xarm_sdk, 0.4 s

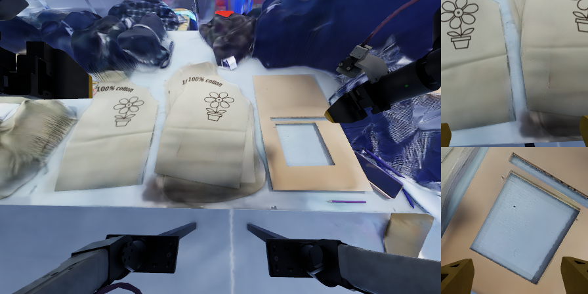R 347 -296 201, 31 20 -93, 53 -85 0, 61. L 274 274 317, 49 2 -87, 0 -100 -2, 93. Camera 105 3 452, 46 2 -89, 2 -100 -1
right.set_servo_cartesian([347.5, -296.5, 201.2, -180.0, -21.8, 32.3])
right.set_gripper_position(555)
left.set_servo_cartesian([274.3, 273.8, 316.5, -178.7, -29.2, -0.8])
left.set_gripper_position(850)

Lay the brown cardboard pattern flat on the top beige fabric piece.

right.set_servo_cartesian([432.7, -312.3, 117.5, -184.7, -21.9, 76.0])
right.set_gripper_position(356)
